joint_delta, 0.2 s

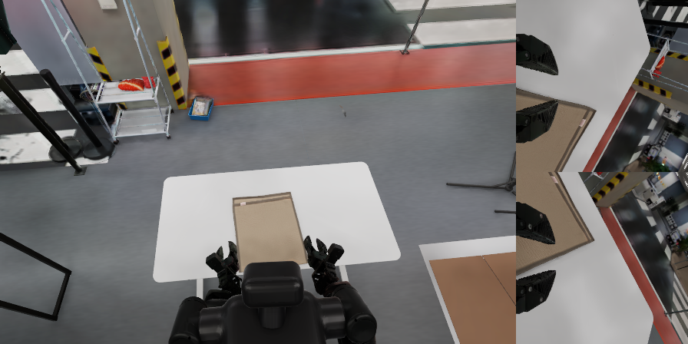R joints 41 -6 -4 -145 -42 30 -25, 367 -234 143, 87 -3 -48, -25 -89 -39, 39. L joints 35 1 -12 -135 28 21 33, 381 166 108, 86 11 -49, 34 -86 39, 39. Camera -103 33 1392, 57 -3 -82, -8 -100 -1

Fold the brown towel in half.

R471518481484384558396499 L484496491474601529599499
